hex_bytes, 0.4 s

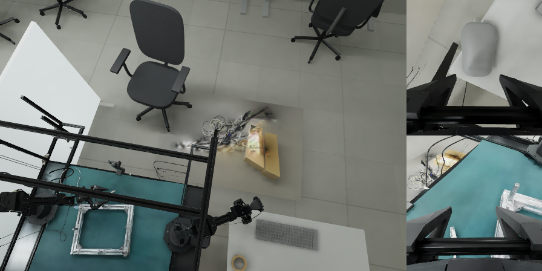R -623 1530 154, 92 34 22, 28 -14 -95, 65. L 245 1581 51, -2 100 -1, 41 0 -91, 65. Camera 1652, 0 94 35, 100 0 0

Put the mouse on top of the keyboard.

80080080080080080000087482E84A8037FA87D000
